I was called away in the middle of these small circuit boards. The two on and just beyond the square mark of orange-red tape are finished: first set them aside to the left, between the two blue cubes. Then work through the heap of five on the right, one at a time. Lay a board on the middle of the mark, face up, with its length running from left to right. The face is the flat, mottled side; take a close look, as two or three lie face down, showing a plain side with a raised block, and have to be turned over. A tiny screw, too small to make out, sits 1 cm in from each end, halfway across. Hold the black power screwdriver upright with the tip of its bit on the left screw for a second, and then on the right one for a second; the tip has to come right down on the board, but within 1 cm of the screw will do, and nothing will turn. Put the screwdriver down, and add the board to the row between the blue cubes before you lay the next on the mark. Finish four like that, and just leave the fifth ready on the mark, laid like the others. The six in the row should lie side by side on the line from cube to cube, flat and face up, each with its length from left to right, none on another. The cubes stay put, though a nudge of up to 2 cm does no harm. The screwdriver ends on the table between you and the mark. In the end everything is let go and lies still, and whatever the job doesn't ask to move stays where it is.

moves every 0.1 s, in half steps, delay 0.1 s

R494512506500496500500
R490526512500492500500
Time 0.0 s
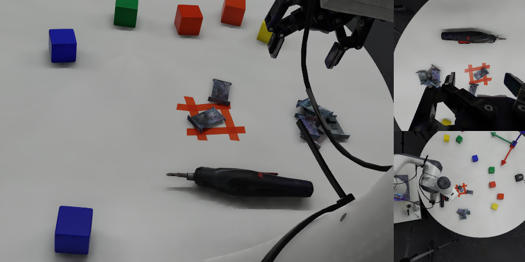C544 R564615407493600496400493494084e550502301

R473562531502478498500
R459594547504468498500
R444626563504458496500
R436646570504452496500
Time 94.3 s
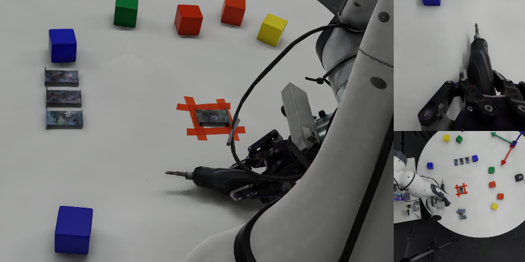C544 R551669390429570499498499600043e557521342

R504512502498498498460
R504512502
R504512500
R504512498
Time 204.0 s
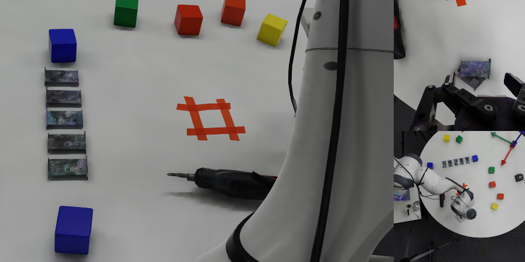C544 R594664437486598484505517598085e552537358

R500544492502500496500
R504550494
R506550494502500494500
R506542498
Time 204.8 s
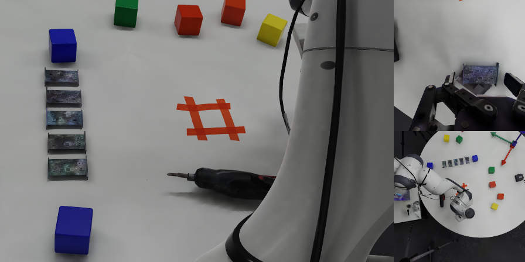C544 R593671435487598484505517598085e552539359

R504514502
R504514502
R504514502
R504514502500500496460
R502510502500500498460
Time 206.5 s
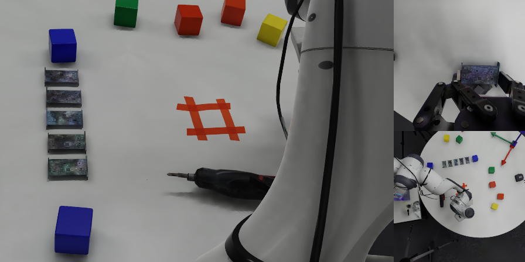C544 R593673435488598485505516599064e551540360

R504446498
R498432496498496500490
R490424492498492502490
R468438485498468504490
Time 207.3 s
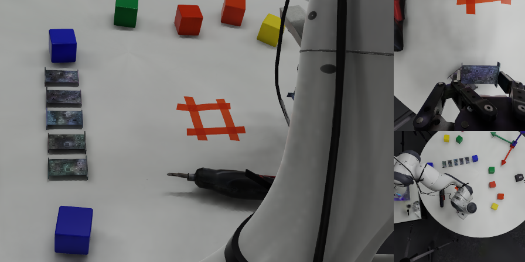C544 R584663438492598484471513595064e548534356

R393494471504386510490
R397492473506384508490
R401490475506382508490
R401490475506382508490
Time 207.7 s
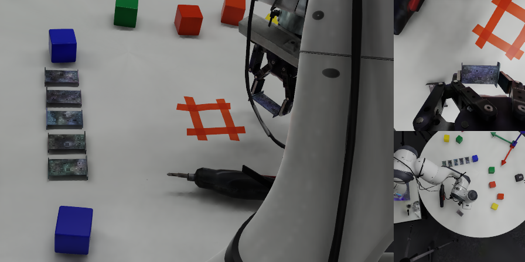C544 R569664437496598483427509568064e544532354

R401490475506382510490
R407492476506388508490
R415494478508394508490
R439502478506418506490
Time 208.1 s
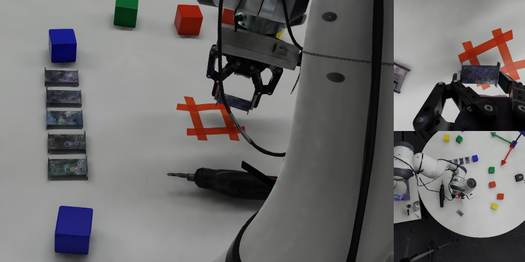C544 R550666436500599485400501509064e541529352

R460510481504438504490
R486516484502462500490
R500522486502478498490
R508520490502490498490
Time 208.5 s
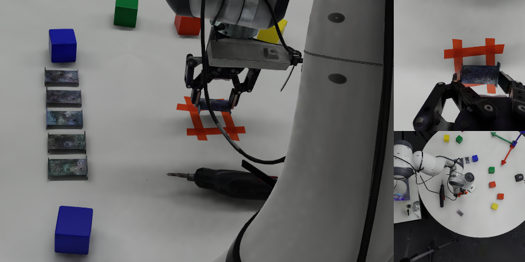C544 R544668435501599487401499486064e540529351

R508518492502494498490
R508512496
R506506496
R506500496
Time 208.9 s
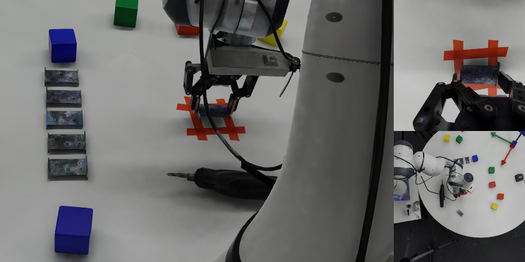C544 R544671434501599487401499484064e540529352

R506498496
R506498496
R506498496
R504498496
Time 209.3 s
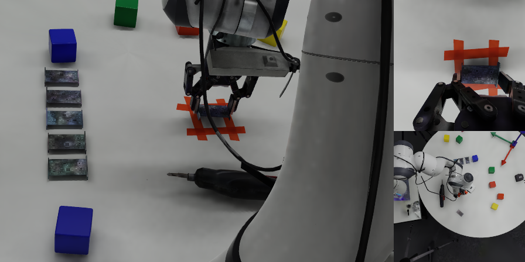C544 R544671434502599488401500483064e540530352

R504498496
R502496496
R502496498
R500494498
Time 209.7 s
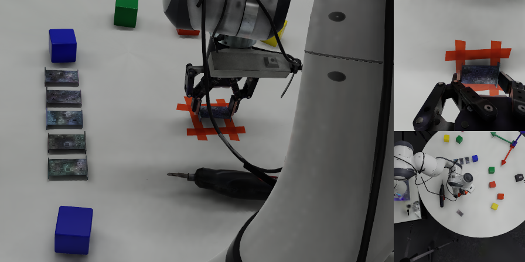C544 R545672434502599488402500482064e540530352

R498494498
R498494498
R498496498
hold
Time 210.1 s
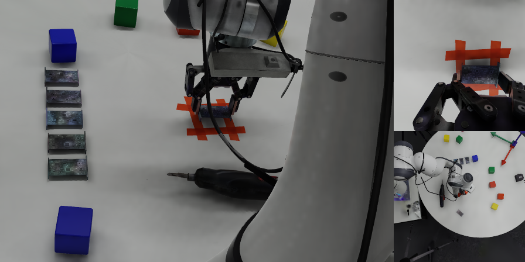C544 R545671434502599488402500482064e540529352

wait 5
R502502500
R502508502
R502512502
R504516504
R504520506
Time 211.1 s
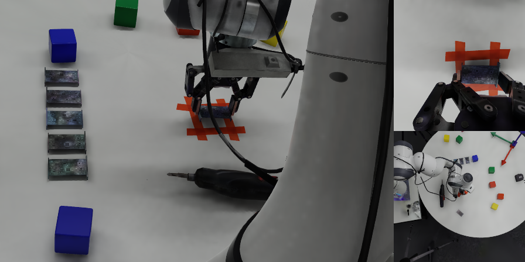C544 R545671434502599488402500482064e540529352

R504522508
R504522508
R504520508
R504518510
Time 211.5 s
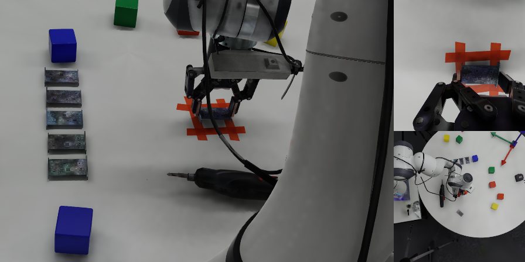C544 R545672433502599487402500482064e540529352

R504516510500500500521
R504516510500500500521
R502514510500500500521
R502510510500500500515
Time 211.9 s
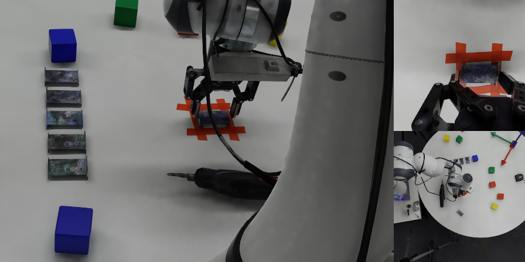C544 R545673433502599487402500482073e541530352

R500506510500500500507
R500502510
R498500506
hold
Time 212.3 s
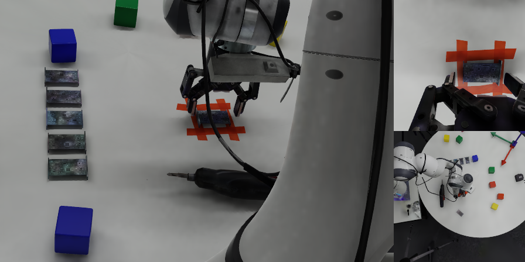C544 R546674434503599488402500482084e540531354

hold
R498498496
R498498496
R498498496
R498484496
R498470496
R500436494
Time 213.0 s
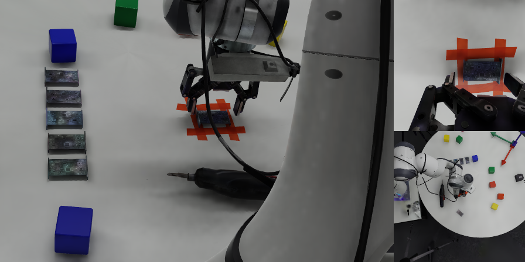C544 R546674435503599488402500482084e541531353

R500402490498504502500
R503396472494520506500
R507402456490536508500
R512432428482560514500
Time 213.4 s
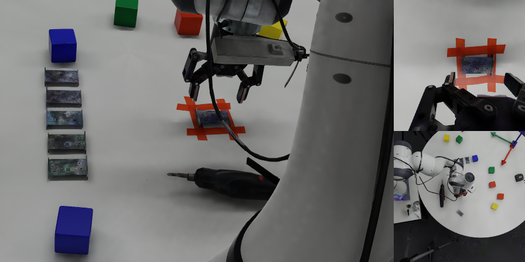C544 R545664435500599486401499487084e541527350

R514460406475578519500
R515480392471592521500
R515486386471598523500
R513484384469600523500
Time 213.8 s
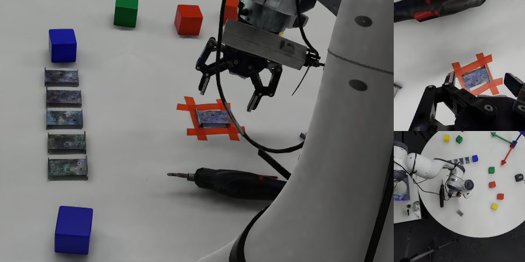C544 R547659425483596477404489525084e545523345

R511480384469600523500
R509476384469602523500
R507474386469602523500
R505474384469602523500
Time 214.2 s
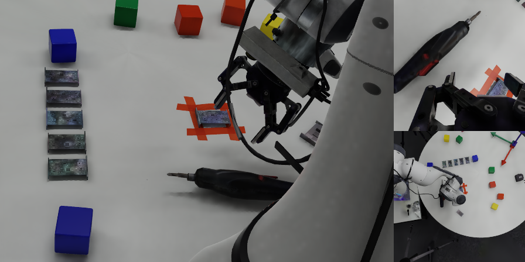C544 R550659411459588477431486571084e550519341

R505474384467602523500
R503476394471594521500
R500478404474584517500
R496490428482560514500
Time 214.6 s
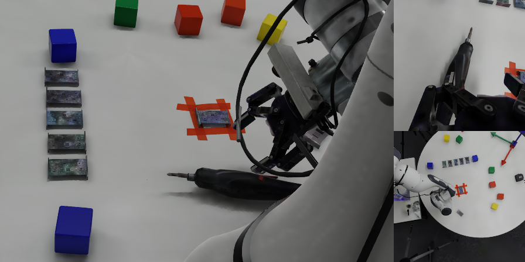C544 R552658398441580489474494596084e555515335

R493504446488542508500
R493510466492526504500
R495514478494516500500
R498510486496510498500
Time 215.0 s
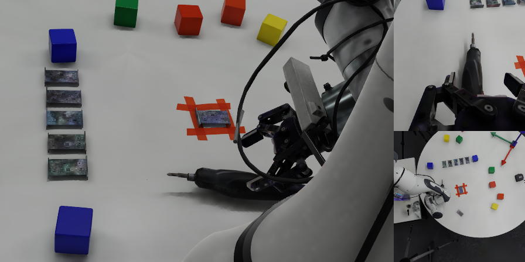C544 R552659391434575496493499600084e556514332

R502508488498508496500
R502508488498508496500
R502508488498508496500
R500508488498506496500
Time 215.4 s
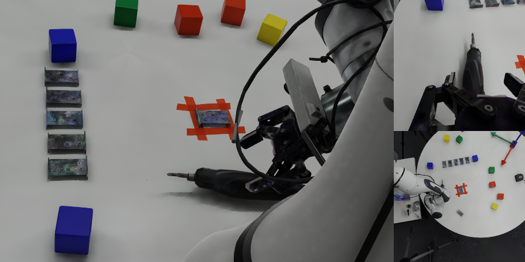C544 R552659391434575497495499600084e556514332

R500506488498506496500
R500504488
R498500492
R498496496
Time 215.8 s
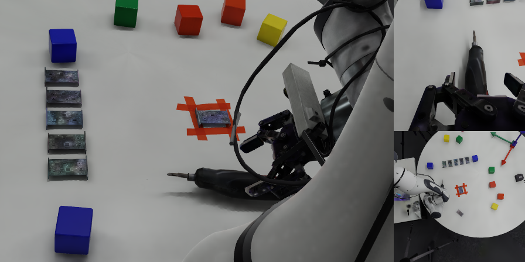C544 R552661390435576498497500600084e556514332

R498494500
R498492502
R498492500
R500496500
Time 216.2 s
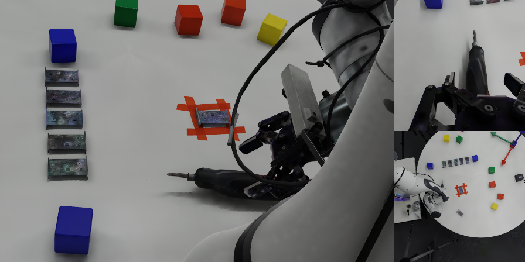C544 R551660390436577498497500600084e556513332

hold
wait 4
R500506500500500502500
R500512502500500504500
R502528502500498508500
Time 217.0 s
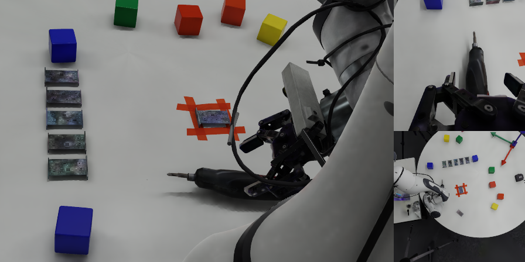C544 R551660390436577499498500600084e556513331

R502542504500498512500
R504556506500496514500
R506564510500496518500
R508556514500496516500
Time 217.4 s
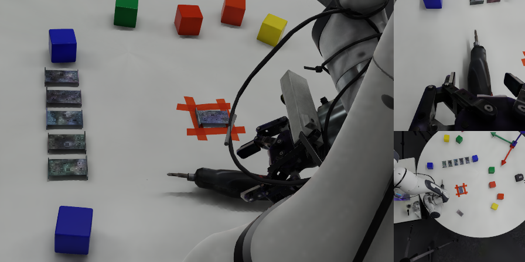C544 R551665389433574499499500600084e557516335

R508546516500496516500
R506530516502496512460
R502518516502496510460
R500510514502496508460
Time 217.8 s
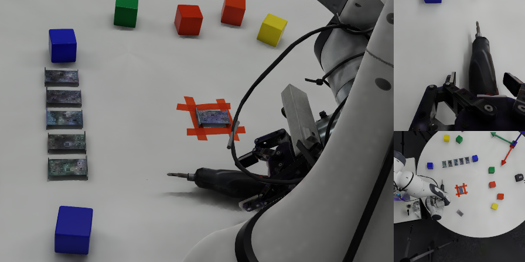C544 R552669389431572498498501600078e558520340

R498506514504496508460
R498506512504496508460
R498506510502496508460
R500506508502498508460
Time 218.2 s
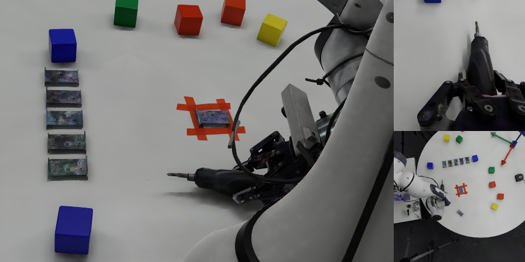C544 R552669390430572498497501600045e559520341

R502508506500498504460
R502508504500498502460
R502508504500498500460
R502508502
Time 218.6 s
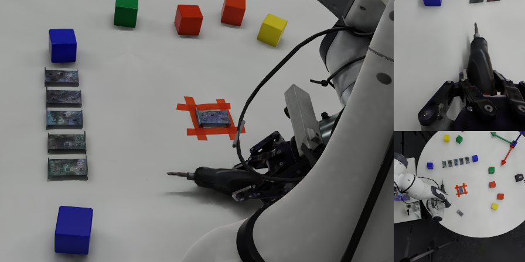C544 R551669390428569498497500600043e560522342

R502508502
R504506500
R504506498
R504490498
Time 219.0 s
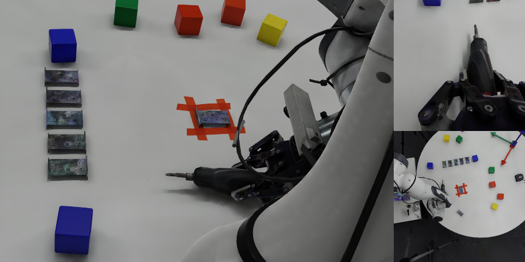C544 R551670391428569497496500600043e560522342

R504476496
R504438496500500496490
R504402494
R498380504500502484490
R492366512503502474490
R479376521505502458490
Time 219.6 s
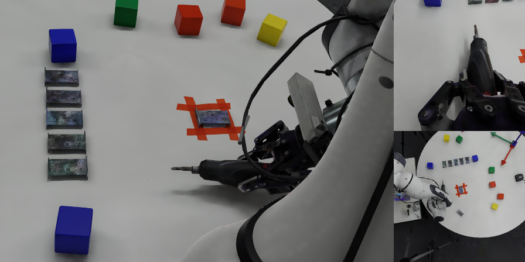C544 R554662394432573496494500600043e558518337

R469394525505500444490
R461410529508500434490
R459420533508500432490
R461426535510502430490
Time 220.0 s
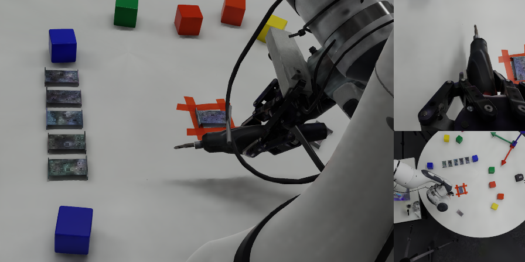C544 R552653402455589497491499600043e551510327

R469430537512502430490
R475432539514502432490
R479432541514502432490
R481432544516502432490
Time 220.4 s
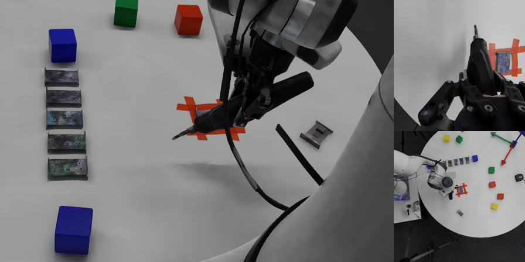C544 R548646411492600499487500599043e545507321

R481430552516502432490
R480430558516500432490
R484430562514502432490
R486434566512502430490
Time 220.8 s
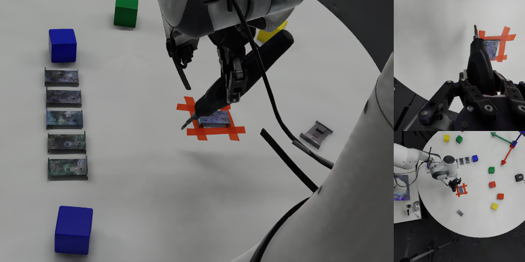C544 R545640418528596506484499599043e541508321

R488436572512502428490
R488442568512500432490
R488446566512500438490
R495464550511500454490
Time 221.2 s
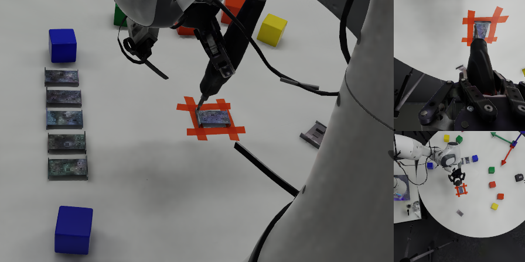C544 R542633428561578510481501598043e534512328

R501476536509502468490
R507482520507502480490
R510482510506504486490
R510474504506504490490
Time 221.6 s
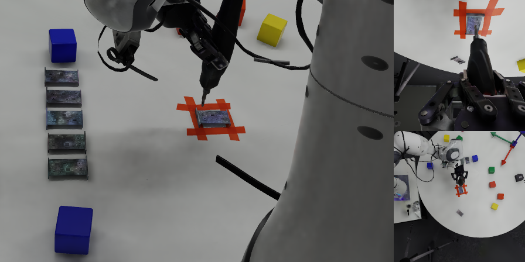C544 R541635432569571512481502598043e529516334

R508466502506502492490
R506462500506502494490
R506460498506502494490
R506460498506502494490
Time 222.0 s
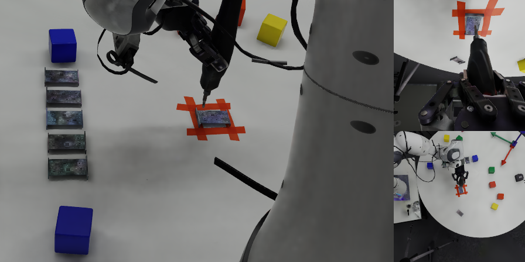C544 R541636433570571512482502598043e528517336

R506462496506502494490
R506464496504500496490
R504472494
R504480494
